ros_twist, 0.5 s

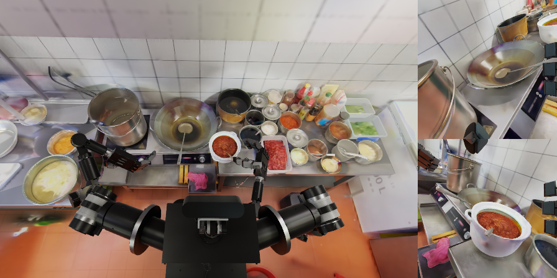R 363 -173 263, 25 86 -44, -70 48 53, 114, tips -112 -40 144, -161 -174 131, -136 -195 131, -109 -214 123. L 417 445 187, 92 0 -38, 0 -100 -1, 114, tips -112 41 144, -161 174 130, -136 197 130, -109 216 122. Camera -123 23 1367, 47 -2 -88, 0 -100 2

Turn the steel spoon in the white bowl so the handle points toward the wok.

right_twist: {linear: {x: -0.016, y: 0.022, z: -0.032}, angular: {x: 0.02, y: 0.02, z: 0.03}}
right_gripper: {position: 0.114}
right_thumb: {thumb_x: 0.000, thumb_y: 0.000, thumb_z: 0.000}
right_index: {index_x: 0.000, index_y: 0.000, index_z: 0.000}
right_middle: {middle_x: 0.000, middle_y: 0.000, middle_z: 0.000}
right_ring: {ring_x: 0.000, ring_y: 0.000, ring_z: 0.000}
left_twist: {linear: {x: 0.000, y: 0.000, z: 0.000}, angular: {x: 0.00, y: 0.00, z: 0.00}}
left_gripper: {position: 0.114}
left_thumb: {thumb_x: 0.000, thumb_y: 0.000, thumb_z: 0.000}
left_index: {index_x: 0.000, index_y: 0.000, index_z: 0.000}
left_middle: {middle_x: 0.000, middle_y: 0.000, middle_z: 0.000}
left_ring: {ring_x: 0.000, ring_y: 0.000, ring_z: 0.000}
